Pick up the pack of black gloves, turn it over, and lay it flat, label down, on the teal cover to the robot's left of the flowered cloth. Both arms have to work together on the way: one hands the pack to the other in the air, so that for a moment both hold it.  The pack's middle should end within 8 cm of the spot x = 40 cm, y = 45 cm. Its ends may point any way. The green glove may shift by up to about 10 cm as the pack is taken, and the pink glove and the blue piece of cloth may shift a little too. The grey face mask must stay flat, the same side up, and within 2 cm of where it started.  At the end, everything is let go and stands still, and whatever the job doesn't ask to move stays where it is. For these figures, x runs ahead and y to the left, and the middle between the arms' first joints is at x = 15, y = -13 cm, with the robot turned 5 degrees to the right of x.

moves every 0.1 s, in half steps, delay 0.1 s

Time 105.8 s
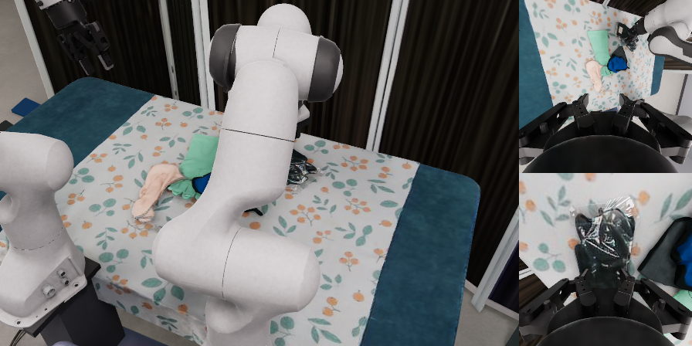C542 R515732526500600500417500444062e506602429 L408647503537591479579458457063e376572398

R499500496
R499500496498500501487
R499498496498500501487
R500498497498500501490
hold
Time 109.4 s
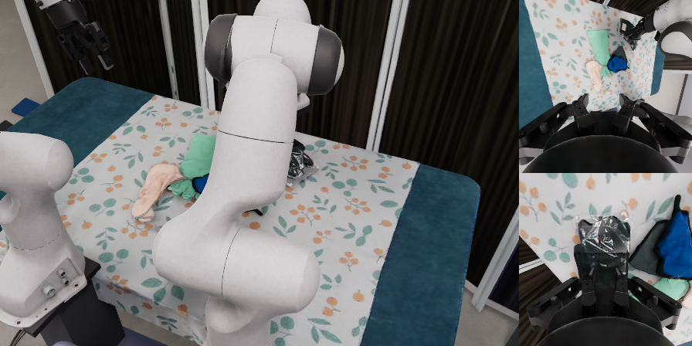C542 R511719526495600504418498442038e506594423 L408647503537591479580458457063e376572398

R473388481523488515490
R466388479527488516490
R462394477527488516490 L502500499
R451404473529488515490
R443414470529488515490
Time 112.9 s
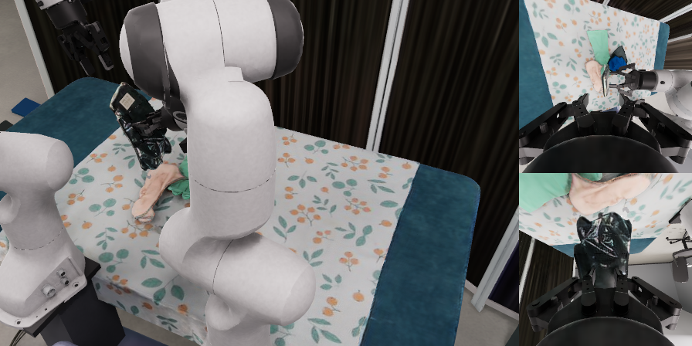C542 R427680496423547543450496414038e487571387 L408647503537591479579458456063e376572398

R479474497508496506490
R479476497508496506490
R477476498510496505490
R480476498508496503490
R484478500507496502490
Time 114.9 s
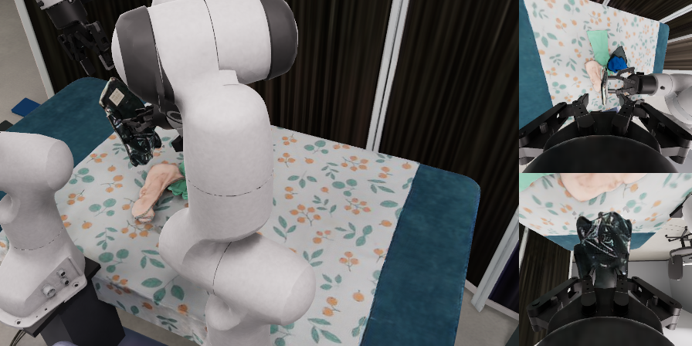C542 R422676495420542543452499412038e485570385 L408647503537591479580458457063e376572398

hold
hold
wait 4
L503508497500500500493
L507518496500500500493
L516540491500500500488
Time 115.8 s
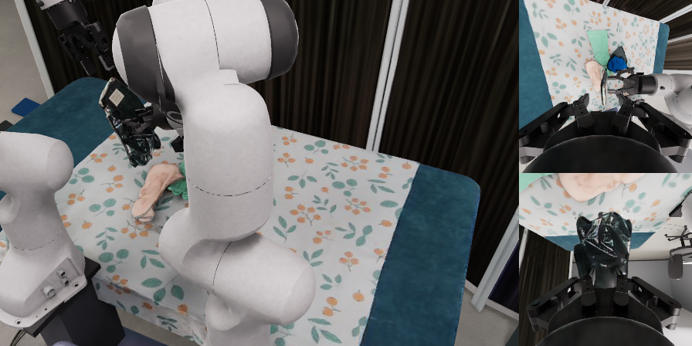C542 R422676495420542543452498412038e485570385 L408648503537591480580458457059e376572398

L522556486500500500493
L521552487500500500495
L520550486500500500492
L515542490500500500492
L513536491500500500495
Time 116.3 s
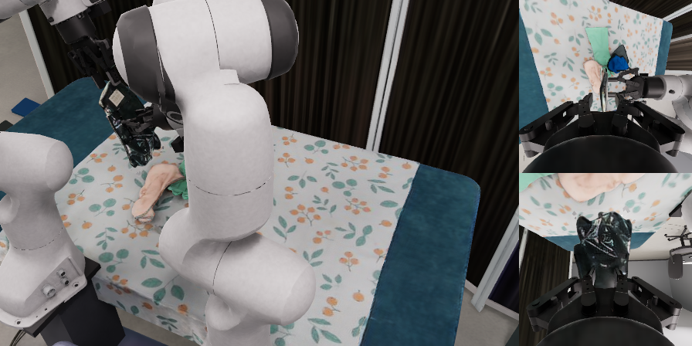C542 R422676495420542543452498412038e485570385 L412656501537591479580458457044e376572398

L512530492
L510526494
L507520496
L507518496
L507518496
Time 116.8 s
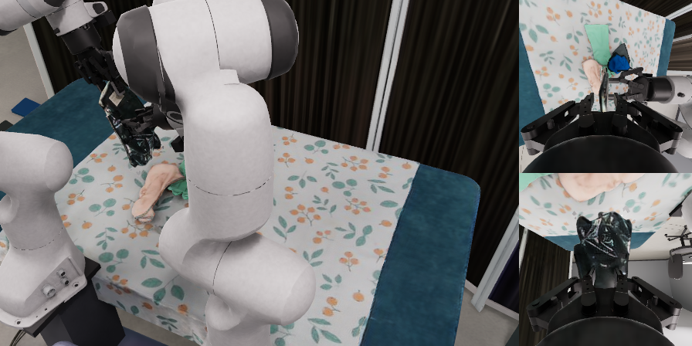C542 R422676495420542543452498412038e485570385 L414661500537591479580458458041e376572398

L507520496
L507518496
L504512499502502499486
L503506500502502499486
L501504502502502499489
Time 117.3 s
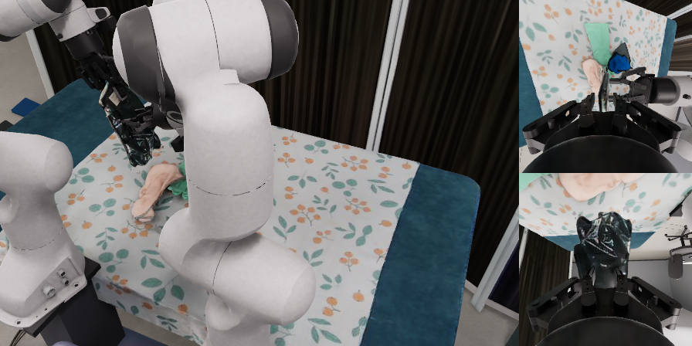C542 R422676495420542543452498412038e485570385 L415664499537591480580458458034e376572398

hold
hold
hold
hold
hold
hold
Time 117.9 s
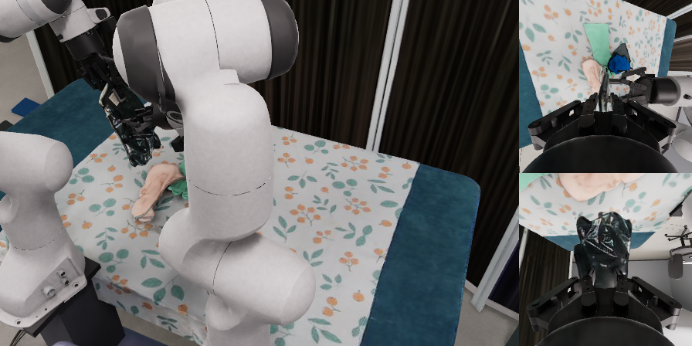C542 R422676495420542543452498412038e485570385 L415664499538591480580457457027e376572398

hold
hold
L500500500498500501473
L500500500498500501473
L498500501498500501476
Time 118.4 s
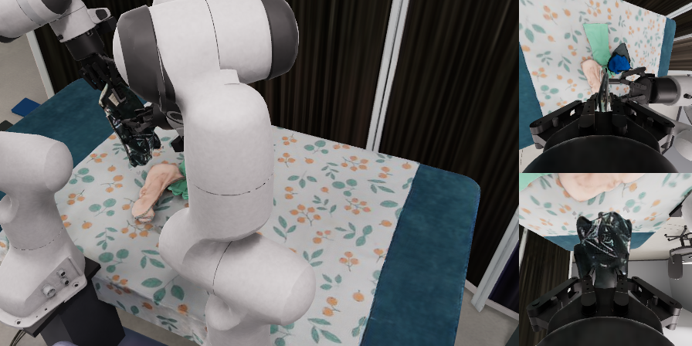C542 R422676495420542543452498412038e485570385 L415664499537591480579457457019e376572398

L498500501498500501485
L498500501498500501493
L497500503500500500493
L497498503500500500493
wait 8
R502502499500500500520
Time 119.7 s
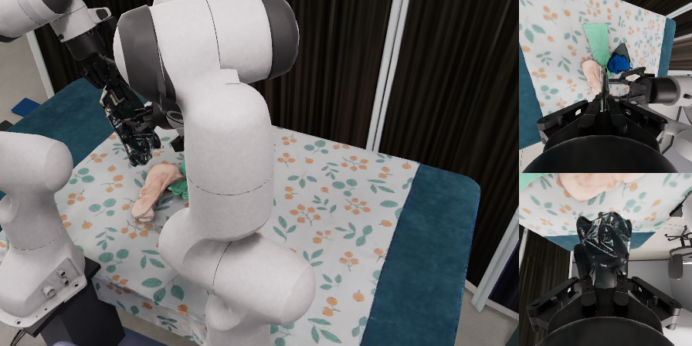C542 R422676495420542543452498412038e485570386 L415664499538590480579457457007e376572398

R502502499500500500520
R502502499500500500520
R502502499500500500514
hold
L503498497
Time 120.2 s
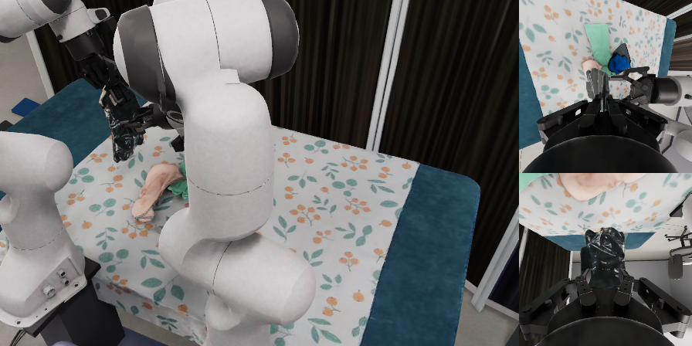C542 R422676495420542543452499412059e485570386 L414665500538590480580457457007e376572398

L503498497
L503498495
L503498495
L503498495
L503498495
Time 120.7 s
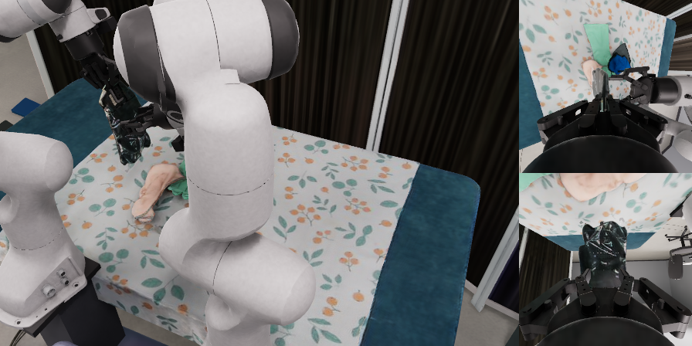C542 R422676495420542543452499412059e485570386 L414664500538590480579457457007e376572398

L502498496
R508498494 L490500498501498504493
R513494491 L479502500501496507493
R531480481 L450506500501488517493
R545466472 L424510504502482524493
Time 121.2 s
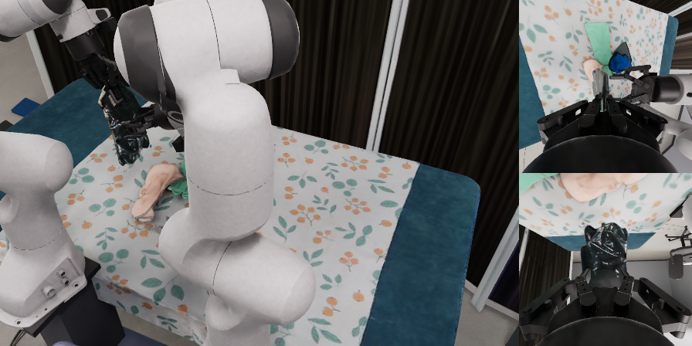C542 R423677495420542543452499412059e485570385 L413665499535591480580459456007e376572398

R542464472 L432508503501482520493
R545450467 L425512501503480521493
R541438462 L419516501504478526493
R543432461 L412518499505478527493
R544424460 L406520501506476529493
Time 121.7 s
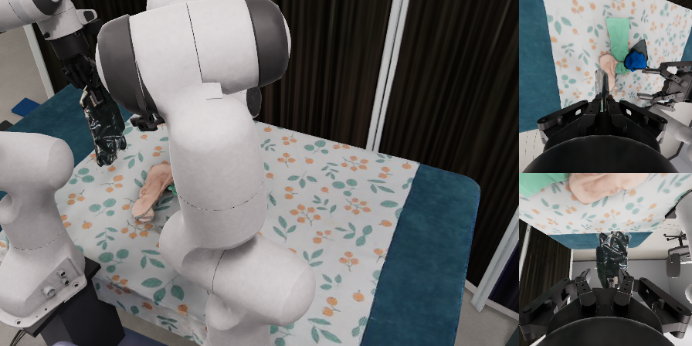C542 R430671493419541543453499412059e481569377 L400666501524596482588471462007e378572397

R544422460 L405522502508474530493
R542424459 L406522504508474530493
R533438464 L406524504507476533493
R525452468 L405524505507476533493
R518464472 L407524505509476532493
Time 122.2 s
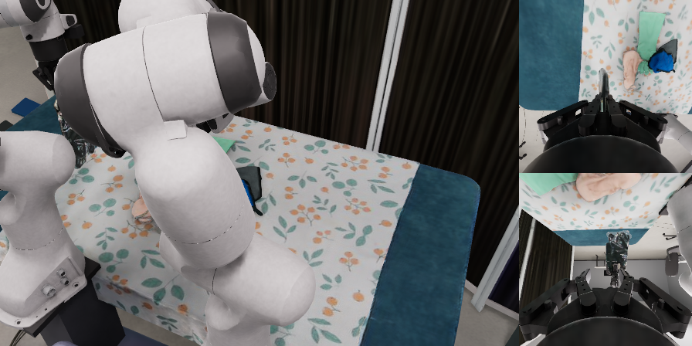C542 R438658489420541543453500412059e474569363 L380669502506599486596491474007e382573395

R510476475 L407524505509476532493
R504486480 L405524505509476532493
R501490483 L407524505508476530493
R500494484 L406526507506476532493
R500494487 L404528508506476532493
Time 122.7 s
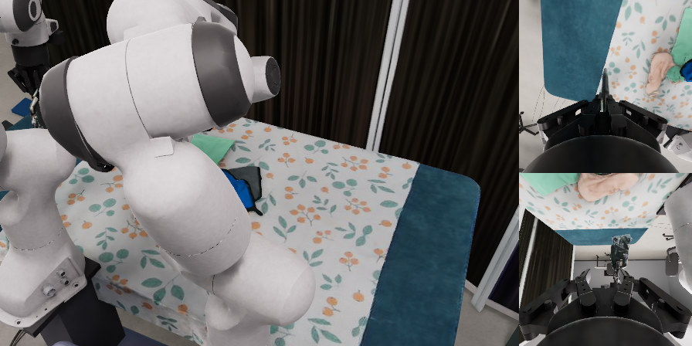C542 R439656487420542543452500412059e471570359 L365671502490599489598508485007e386573396

R500492487 L407528508506478532493
R499492490 L407530508506478532493
R501494492 L406530509506476532493
R500496494 L408530510506476529493
L407530511506476529493
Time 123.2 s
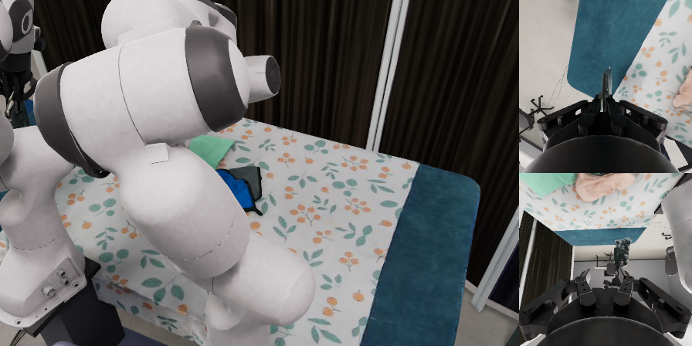C542 R439655486420542543452498412059e470570357 L347674503472595489596528497007e390572400

L406532509505478530493
L410532511506478529493
L408532513506478529493
R500502503 L407530514506478529493
R500502503 L411528516505478527493
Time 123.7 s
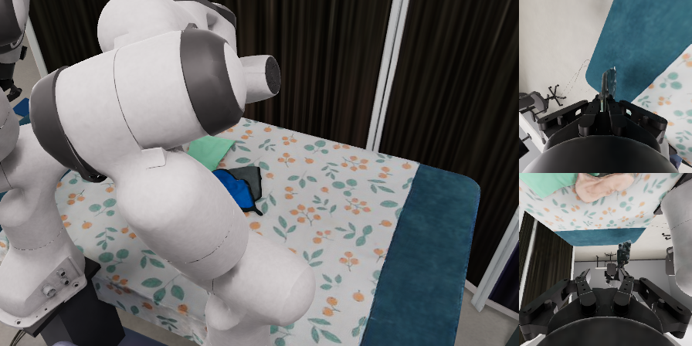C542 R439655485420542543452499412059e470571356 L327677503453587487587548510007e391569411

R498502504 L419536519505478530493
R498502504 L429544524506480532493
R500502503 L465562530503484531493
R500502503 L503578534501488528493
R498502504 L537588537499492524493
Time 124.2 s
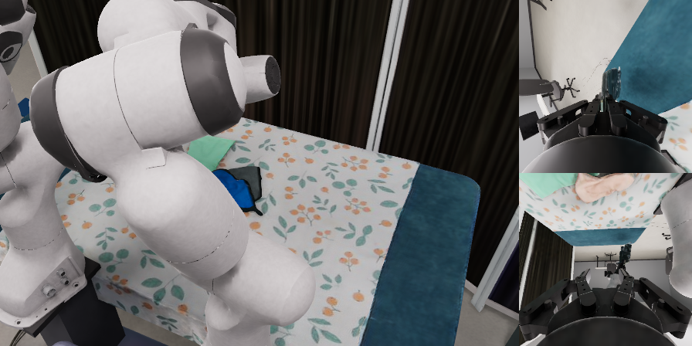C542 R439655485420542543452498412059e470571356 L316681505439577482575564518007e388568422

L554588533497494521493
R500500503 L549574527497494515493
R498498504 L549574524497494515493
R498496504 L548576522496494517493
R498496504 L540570516498494513493
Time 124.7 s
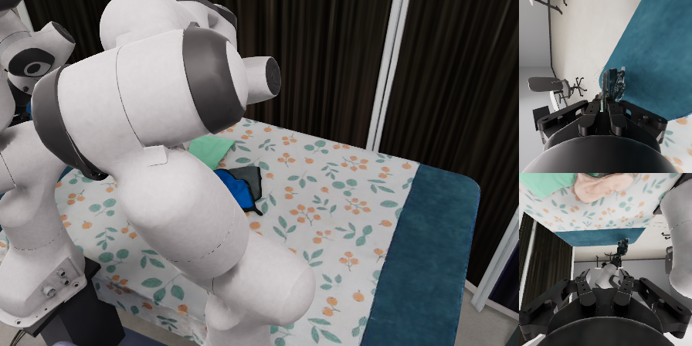C542 R439655485420542543452498412059e470570357 L324694509429568480565574517007e382569437

R500496503 L543582516498496513493
L543590516496496514493
L534578513496496511493
L539586514496494511493
L541588515498494513493
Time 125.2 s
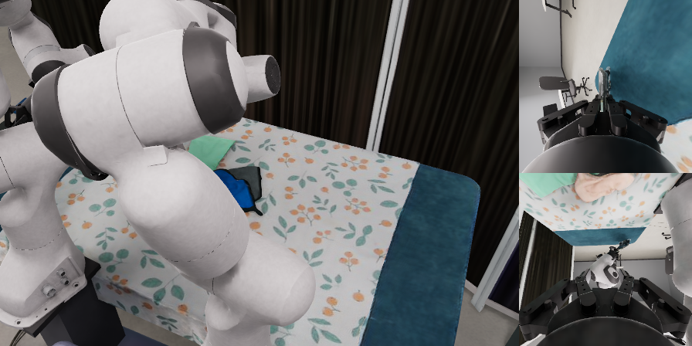C542 R439655486420542543452498412059e470570357 L332706512423560479558580515007e375573453

L534578513498496513493
L536576511498496510493
L532570510498496510493
L528562508499496508493
L522552507498496507493
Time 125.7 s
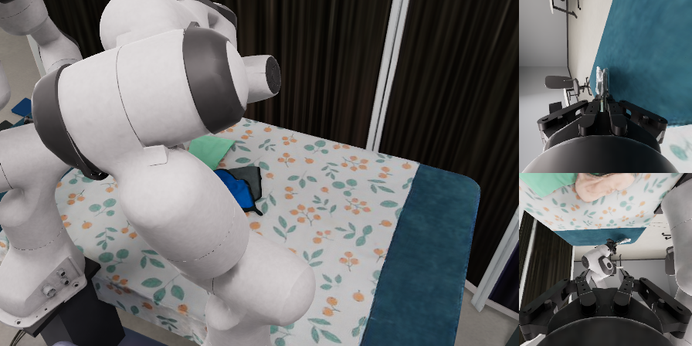C542 R439655486420542543452498412059e470570357 L337716514419554477552584514007e371580466

L520546504500496506493
L517540504500496506493
L513534502500496506493
L513532502
L513530500
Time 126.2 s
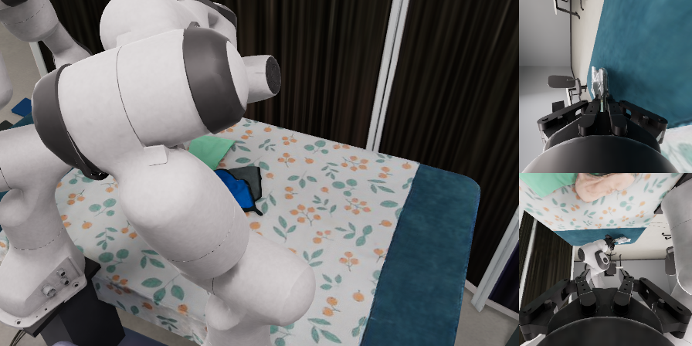C542 R439655486420542543452498412059e470570357 L340721515417551477549586513007e370585474

L513530500
L512528498
L509522498
L506518498
L503514497
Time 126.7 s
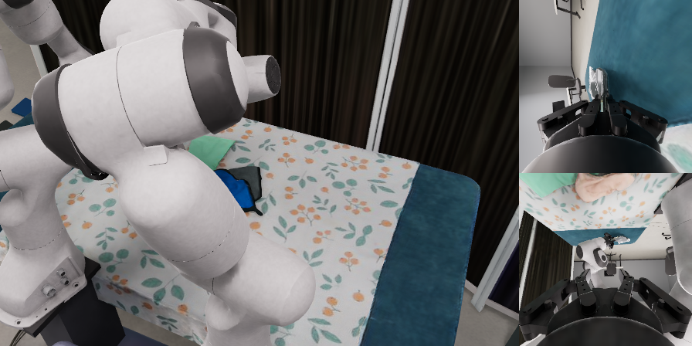C542 R439655486420542543452498412059e470570357 L342724516417551476549586513007e370587477

L502512496
L503512495
L503512495
L502510496
L500506497
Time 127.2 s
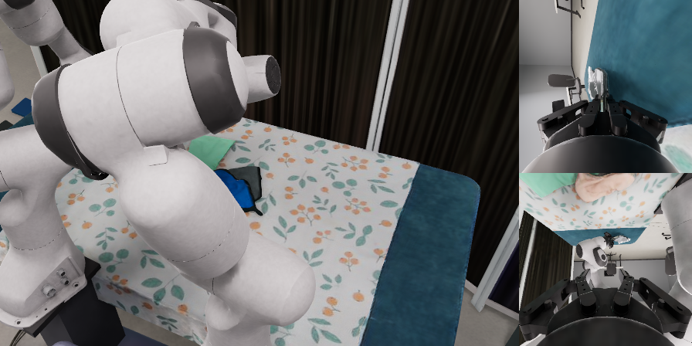C542 R439655486420542543452498412059e470570357 L343725515417550476548586514007e370588478

hold
hold
hold
hold
hold
L500498500500500500519
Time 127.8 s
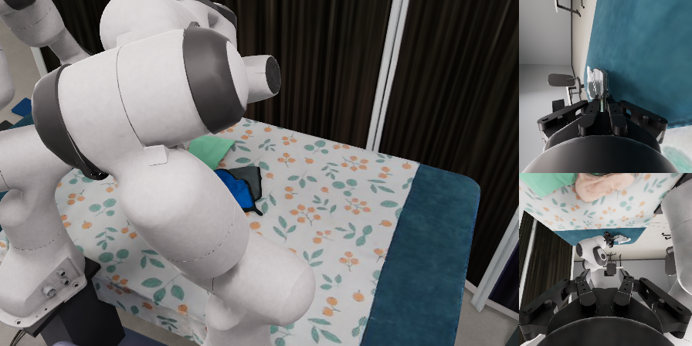C542 R439655486420542543452498412059e470570357 L342726515417550475548586514007e369589478

L500498500500500500519
L500498500500500500518
L500498500500500500509
hold
hold
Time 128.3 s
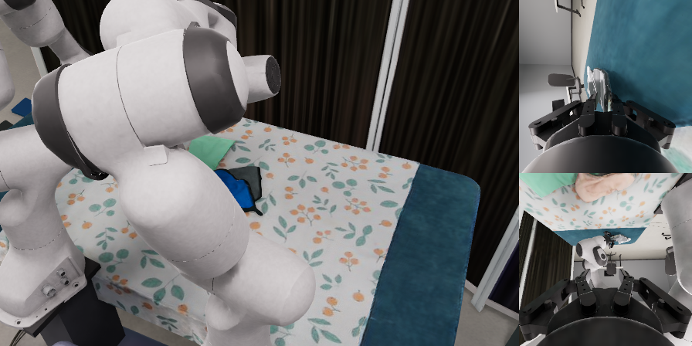C542 R439655486420542543452498412059e470570357 L342726515417550475548586514026e369589478

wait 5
L510496502
L521496506
L540488510
L557482514
L560452512502498487511
L554426511505498478511
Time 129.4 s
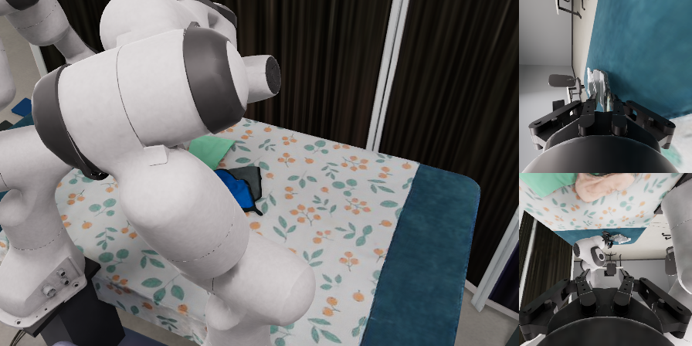C542 R439655486420542543452498412059e470570357 L347725517417550476548586515027e371588477

L538390507507498468521
L524366503510500460513
L510374494510502462518
L501392486510504468509
L499434477507504481505
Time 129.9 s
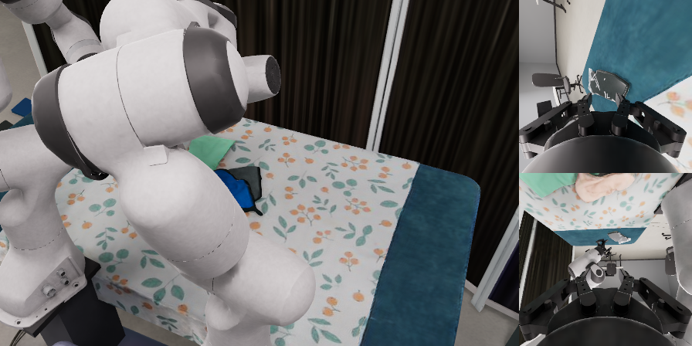C542 R439655486420542543452498412059e470570357 L354707522428565477562576519052e377577461

L502472475504504486500
L505498478501502492500
L506512482498502491500
L507514486498500491500
L505514490499500493500
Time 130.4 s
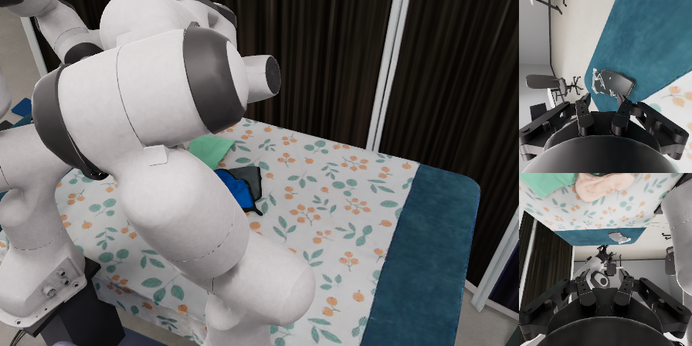C542 R439655486420542543452498412059e470570357 L354700520430569480566573520055e381571449

L503508492
L502504496
hold
hold
L500496500
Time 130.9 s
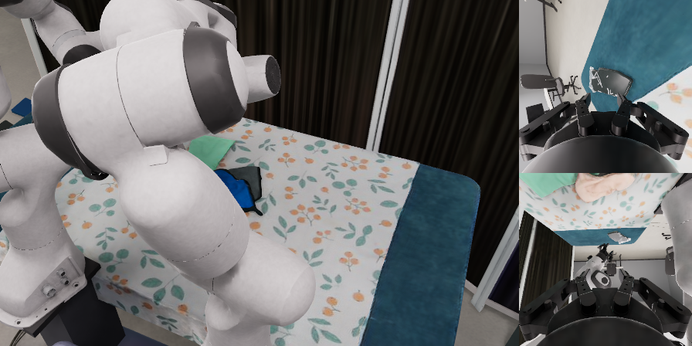C542 R439655486420542543452498412059e470570357 L354702519432571480568571520055e381571449

L500496500
hold
hold
hold
hold
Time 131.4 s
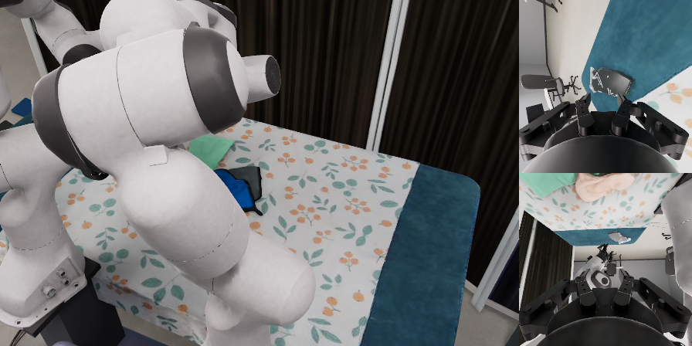C542 R439655486420542543452498412059e470570357 L354701519432571480568571520055e381571449

hold
hold
hold
hold
hold
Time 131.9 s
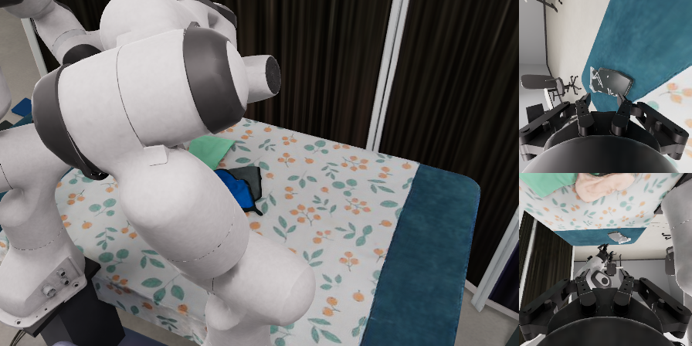C542 R439655486420542543452498412059e470570357 L354701519432571480568571520055e381571449

hold
hold
hold
hold
hold
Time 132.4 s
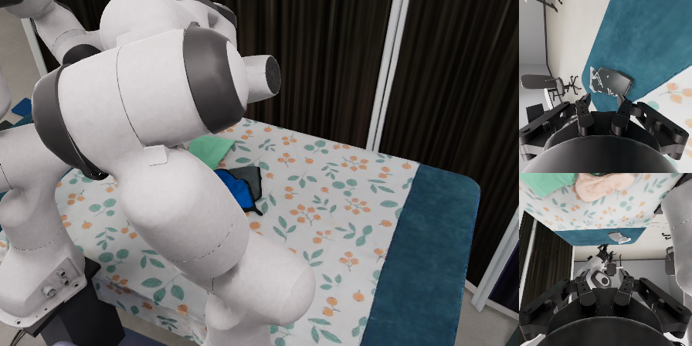C542 R439655486420542543452498412059e470570357 L354701519432571480568571520055e381571449

done
